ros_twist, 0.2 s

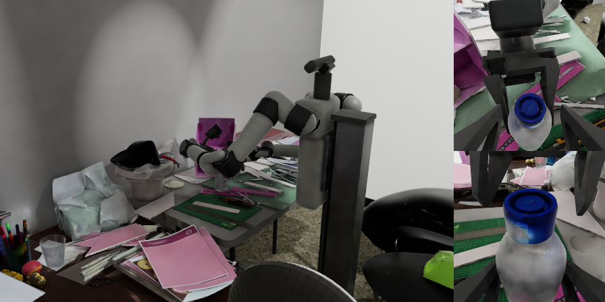R 420 21 115, 14 96 -26, 99 -15 -1, 53. L 423 36 181, -28 -83 -48, -95 32 1, 55. Camera -665 1463 871, 56 -76 -34, -81 -59 0

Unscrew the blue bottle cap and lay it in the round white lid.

right_twist: {linear: {x: 0.000, y: 0.000, z: 0.000}, angular: {x: 0.00, y: 0.00, z: 0.00}}
right_gripper: {position: 0.013}
left_twist: {linear: {x: -0.014, y: -0.028, z: -0.018}, angular: {x: 0.00, y: 0.00, z: 0.00}}
left_gripper: {position: 0.055}
